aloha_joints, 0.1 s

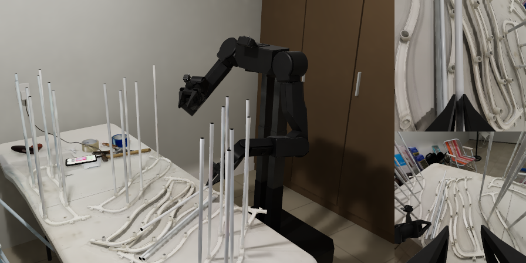R joints -32 22 49 -127 -23 -35 68, 417 -38 387, 77 45 -45, 49 -87 -4, 41. L joints 4 -14 -17 94 47 36 -36, 440 193 93, 68 -15 -71, 32 -82 48, 10. Camera 1376 1486 921, -53 -78 -34, -83 56 0
[0.067, -0.240, -0.299, 1.639, 0.828, 0.621, -0.636, 0.10, -0.559, 0.388, 0.849, -2.216, -0.404, -0.603, 1.183, 0.41]

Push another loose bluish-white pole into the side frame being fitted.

[0.042, -0.248, -0.321, 1.732, 0.792, 0.604, -0.599, 0.00, -0.559, 0.388, 0.849, -2.216, -0.404, -0.603, 1.183, 0.42]
